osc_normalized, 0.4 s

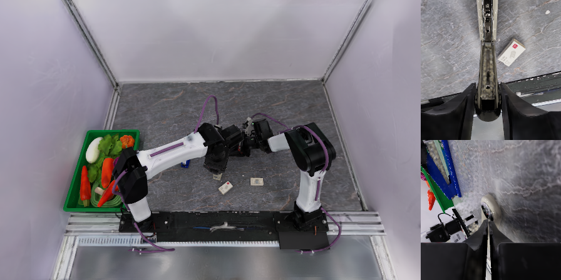R 304 -36 19, 17 83 -54, -9 -53 -84, 0. L 179 20 134, 20 -7 -98, -29 -96 1, 28. Camera -162 16 963, 49 3 -87, 0 -100 -3

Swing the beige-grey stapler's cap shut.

[-0.003, 0.001, 0.002, 0.000, 0.000, 0.000, 1.00, 0.177, -0.058, -0.013, 0.006, 0.006, 0.000, 0.46]
